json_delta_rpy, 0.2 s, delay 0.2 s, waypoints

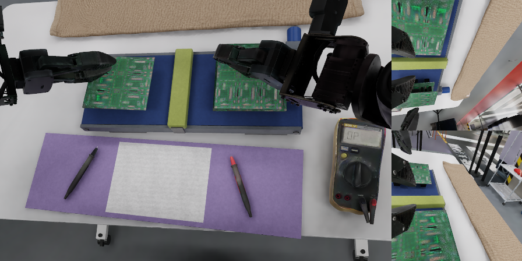R 520 -128 157, 46 69 -56, -2 -62 -78, 31. L 517 104 152, 40 -73 -55, -2 -61 79, 31. Camera 156 -200 752, 34 18 -92, 7 -98 -17

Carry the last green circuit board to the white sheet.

{"right": {"position": {"x": -5.5, "y": 79.8, "z": 0.0}, "rotation": {"roll": 0.2, "pitch": 0.1, "yaw": 1.2}, "grip": 0.38}, "left": {"position": {"x": 3.1, "y": 100.5, "z": 0.0}, "rotation": {"roll": 0.7, "pitch": -0.2, "yaw": 1.4}, "grip": 0.38}}
